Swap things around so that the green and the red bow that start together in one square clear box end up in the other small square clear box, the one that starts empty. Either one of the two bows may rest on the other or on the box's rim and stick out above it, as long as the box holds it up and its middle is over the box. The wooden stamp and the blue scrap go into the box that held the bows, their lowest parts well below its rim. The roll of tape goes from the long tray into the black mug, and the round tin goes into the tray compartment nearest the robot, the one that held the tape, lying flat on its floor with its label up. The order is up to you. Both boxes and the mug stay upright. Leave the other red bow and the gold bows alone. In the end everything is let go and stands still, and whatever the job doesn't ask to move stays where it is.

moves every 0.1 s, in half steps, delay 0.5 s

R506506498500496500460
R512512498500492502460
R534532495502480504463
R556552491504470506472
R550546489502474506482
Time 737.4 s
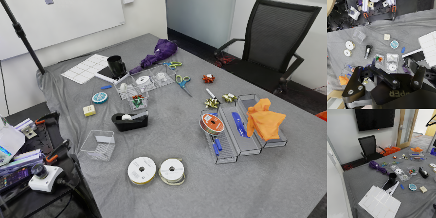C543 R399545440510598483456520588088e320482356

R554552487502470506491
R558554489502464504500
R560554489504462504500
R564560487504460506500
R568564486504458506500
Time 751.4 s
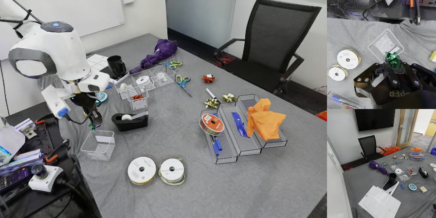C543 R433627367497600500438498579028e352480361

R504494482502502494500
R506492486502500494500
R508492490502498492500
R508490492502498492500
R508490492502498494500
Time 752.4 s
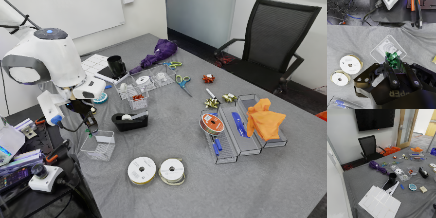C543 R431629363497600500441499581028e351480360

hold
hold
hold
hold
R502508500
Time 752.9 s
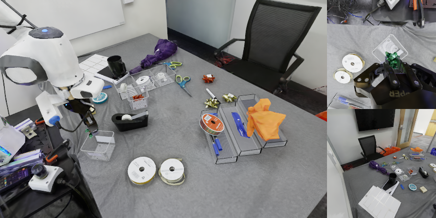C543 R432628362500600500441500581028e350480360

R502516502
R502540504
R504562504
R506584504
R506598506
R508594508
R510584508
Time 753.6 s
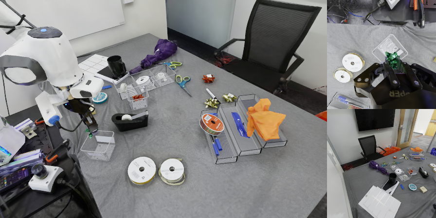C543 R432629362501600500440501580028e352480360

R512566506
R516552504
R516540502
R514532500
R514526500
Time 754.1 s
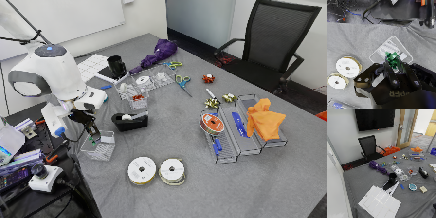C543 R431640362502600500440501580028e362483364

R512522500
R512518500
R512516502
R512514502502504502533
R512514502502504502533
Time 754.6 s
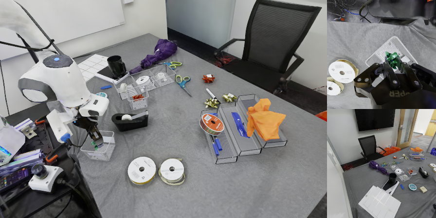C543 R430647363501600499439501580028e371486367

R510512500502502502530
R506510500500500502521
R504506500500500502513
hold
R498490502
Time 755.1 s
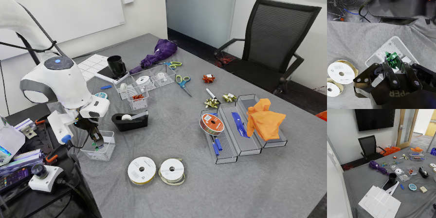C543 R431648363501600500440501580035e373487367

R494478502
R492448504
R488418504502498502500
R499384530504492502500
R507360554504488504500
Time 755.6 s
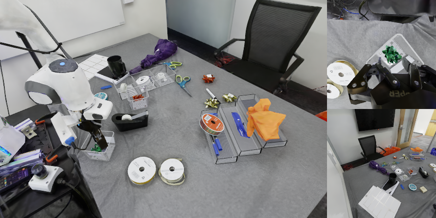C543 R432650363500600500440500580061e375488368

R514380578504486504500
R518412588504488502500
R518446590502490504500
R510474568500494504500
R514486568500496506500
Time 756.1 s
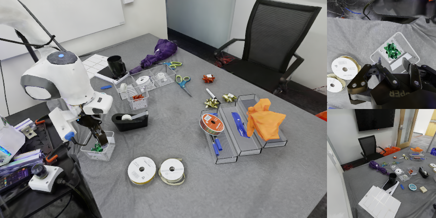C543 R434642363499600500437499578061e369485366

R520492572500496506500
R526496585500496506500
R522498571498498506500
R524500573498498506484
R526500577500498506484
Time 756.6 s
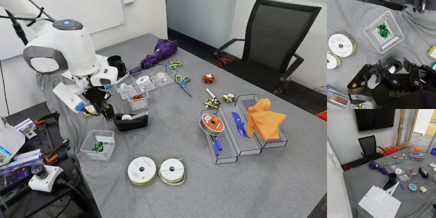C543 R440628378499600504430497571061e358481365

R530498585500496508486
R522498569500498506500
R526500571498496506500
R528500575498496506500
R530498583500496506500
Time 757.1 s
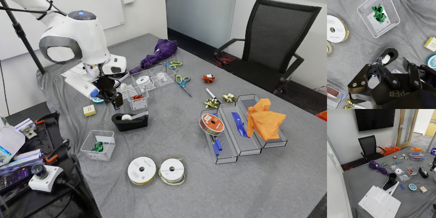C543 R445627392498600504426496567054e362483369

R524498569498498506500
R526500571498498506500
R528502573498498508500
R530502579498496506500
R526504569498498506500
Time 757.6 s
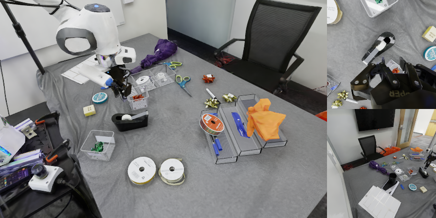C543 R451626406496600506422494562044e367485374

R521514556498498506500
R515522544498500506500
R511524536498500506500
R507524530496500506500
R505518524496498504500
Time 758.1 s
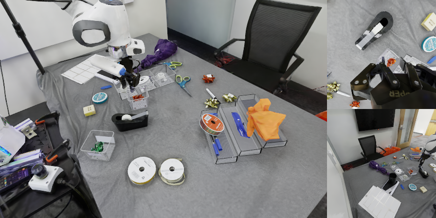C543 R457626422494600507418491556044e374489380

R504514520
R504510516
R502510514498500504500
R502510514
R502510514498498504500
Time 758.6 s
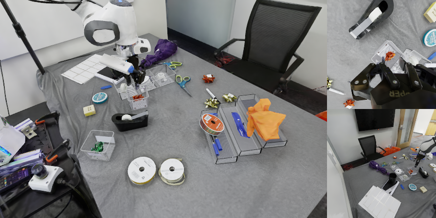C543 R460629428493599508416490554044e379492384

R500506508
R498504504
R496500500
R494498498
R494498498
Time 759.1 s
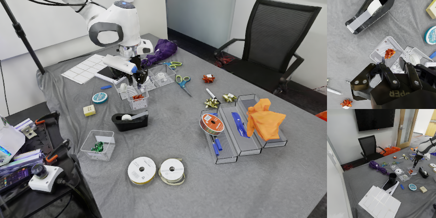C543 R461632432492599508416489553044e381495385

R494498498
R494498498
R496498498
R498500496
R500500496
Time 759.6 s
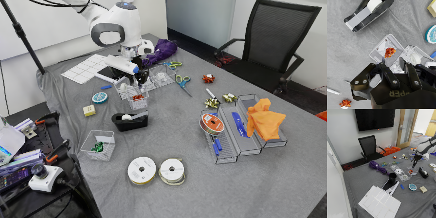C543 R462632433492599508416489552044e382496386

R500500496
hold
hold
hold
hold
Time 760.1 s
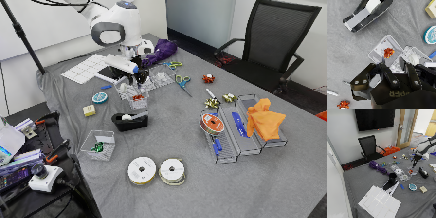C543 R461632433490599507415488552044e382496387

R500506500
R500514500500498500500
R498540504502492500500
R498564508506488498500
R500574512506488498500
R502576514506492496500
R504564514506496496500
R508550514506498496500
R508540514508498496500
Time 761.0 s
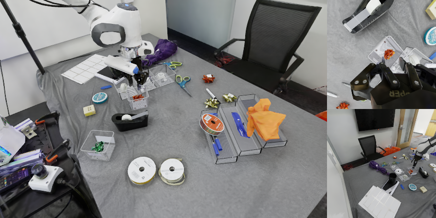C543 R460635433489599506415488550044e383497388

R510536514508498496500
R508534512508498496500
R508534512506498498500
R508530510506498498500
R508526510508500496500
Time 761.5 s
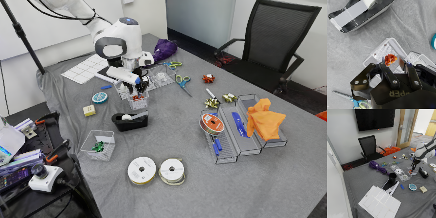C543 R458647433489599506413488548044e388502390

R508520510508500496500
R508516508508498496500
R508510508506498496500
R508506508506498496500
R508506508506500496500
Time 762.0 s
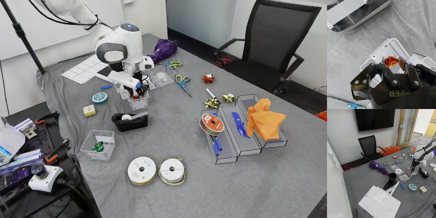C543 R458651434489599506413487548044e390504392

R508504508506500496500
R508508508506500496487
R506510506506498498487
R502510502504498500490
R502508502
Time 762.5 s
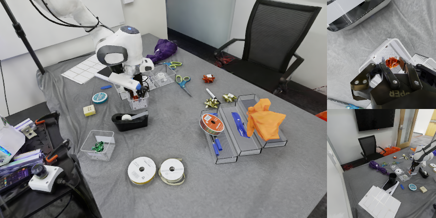C543 R458653434489599506413488548044e391505392

R502506504
R502504504
R502496502
R502488502
R504462498
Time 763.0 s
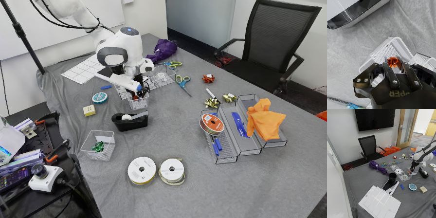C543 R458654435490599508413488547031e392506392

R506438496
R506398490
R502366484
R500342480
R497332474
R493376474
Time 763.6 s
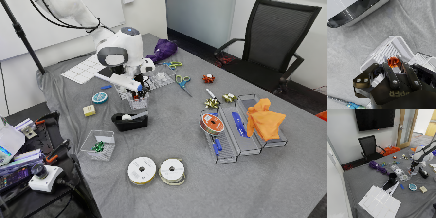C543 R460653435491599508413488547031e391505391

R489426474
R485470474494500502500
R483496476494500502500
R483502476492500502500
R486498480494500502500
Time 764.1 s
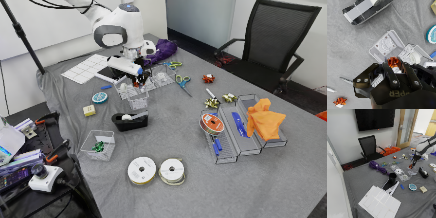C543 R463631435491599511413487547031e384497386

R490492488
R494488494
R496490498
R498492500
hold
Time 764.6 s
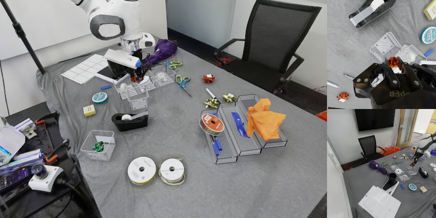C543 R462626433490599510412487546031e380493384

hold
hold
hold
hold
hold
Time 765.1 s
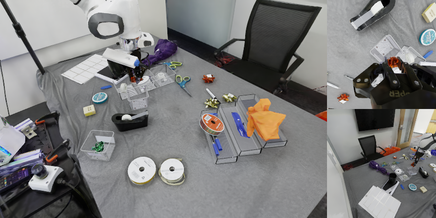C543 R461624432490599509413487547031e379493383

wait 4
R498502494
R494502488500502500500
R485502462498506498500
R475502437498510498500
R466498417496514496500
R462494407498516492500
R458490405498518492500
R468488431498512492500
R468488431498512492500
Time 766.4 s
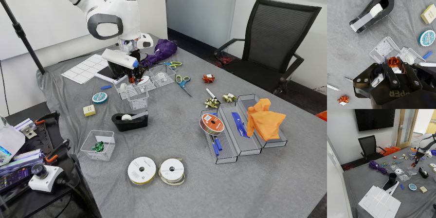C543 R460625430489599508414487548031e378492382

R468490429498514492500
R464492417498516492500
R472492433498512492500
R470490431498512490500
R468490427498514490500
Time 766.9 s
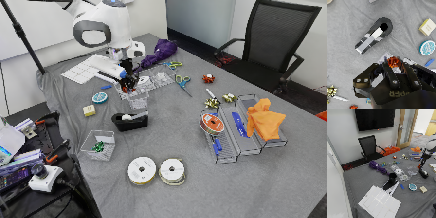C543 R454626415490599506418488556031e372488377

R464490417498516490500
R474490433498512492500
R472488431498512492500
R472488429498514490500
R466488419498516490500
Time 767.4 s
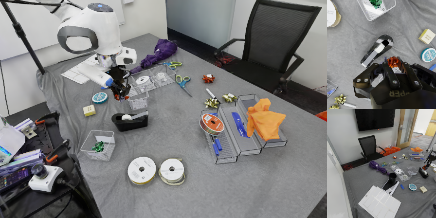C543 R448626402492600505423491563031e366485373

R473488435498512492500
R474488433498514490500
R472490429498516490500
R470492423498516490500
R475492435498514490500
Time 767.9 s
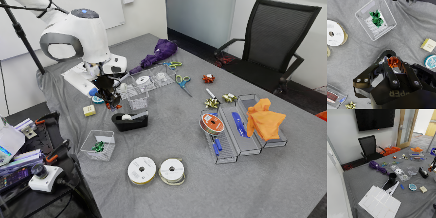C543 R442626388494600503428494569031e360482368

R479494446500510490500
R485498456500508492500
R487500460500508492500
R491502464500506492500
R495500470500504492500
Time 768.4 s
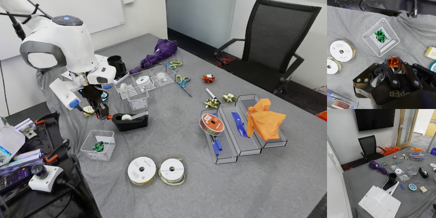C543 R435626375495600501435496576031e354481364

R497498474500504492500
R501496476500504492500
R501496478500502492500
R501496478500502492500
R501496478500502492500
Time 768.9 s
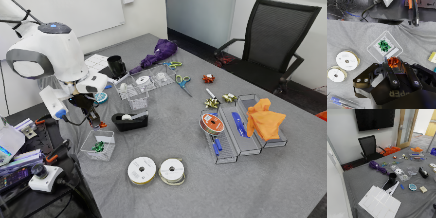C543 R431628367496600500439497579031e351480362

R502494482500502492500
R504492488500502492500
R508492492500500492500
R508490494500500492500
R508490494500500494500
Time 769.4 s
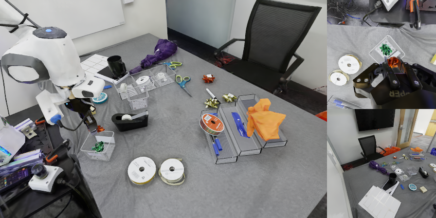C543 R430629364497600500440498580031e350480361

R508490494500502494500
R506492494
R504494496
hold
hold
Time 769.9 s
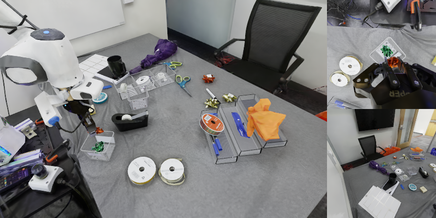C543 R429629363497600499440499580031e350480361

hold
hold
hold
R502510500
R502518500
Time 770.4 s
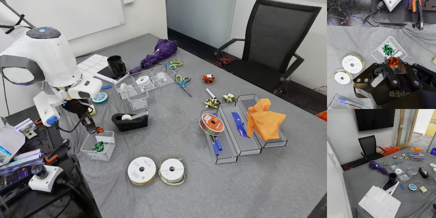C543 R430628362500600500441500581031e349480360

R502546500
R504572500
R506588500
R506592502
R508580504
R510566506
R512550508
R514538508
